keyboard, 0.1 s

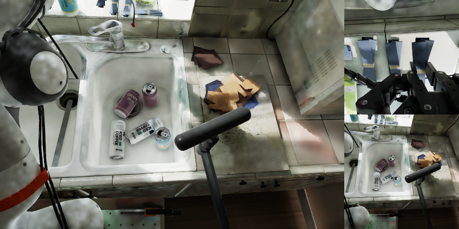R -192 594 747, -9 98 16, -100 -9 -2, 21. Camera 740, 10 90 42, 99 -11 0

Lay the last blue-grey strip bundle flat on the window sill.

> a1 f5 w1 x21
